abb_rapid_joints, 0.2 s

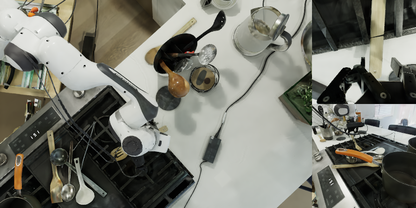R joints -11 36 -24 -83 36 119 -83, 676 -309 46, 24 18 -95, -59 81 0, 53. Camera 667 -320 1433, -1 9 -100, 99 13 0
MoveAbsJ [-10.7,35.5,-24.5,-82.7,36.0,118.7,-83.3], vmax, fine, tool0;
g_MoveTo 52.7;

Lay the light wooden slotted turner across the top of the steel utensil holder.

MoveAbsJ [-11.1,36.8,-24.0,-81.2,36.5,118.8,-83.0], vmax, fine, tool0;
